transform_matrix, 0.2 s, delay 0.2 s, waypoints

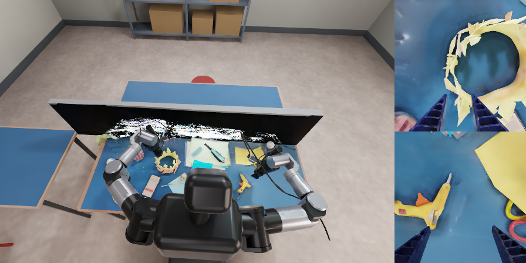R 366 -375 126, 18 25 -95, 83 -56 0, 79. L 472 293 107, 14 -16 -98, -76 -65 0, 32. Camera -95 9 1275, 55 1 -83, 4 -100 1
right matrix: 0.534 0.827 0.175 0.366 0.787 -0.562 0.254 -0.375 0.308 0.002 -0.951 0.126; gripper: 0.079
left matrix: 0.635 -0.760 0.136 0.472 -0.744 -0.649 -0.157 0.293 0.208 -0.002 -0.978 0.107; gripper: 0.032

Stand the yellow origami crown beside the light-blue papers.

right matrix: 0.535 0.827 0.175 0.366 0.787 -0.563 0.254 -0.374 0.309 0.002 -0.951 0.126; gripper: 0.080
left matrix: 0.635 -0.761 0.136 0.472 -0.745 -0.649 -0.155 0.294 0.206 -0.003 -0.979 0.099; gripper: 0.003
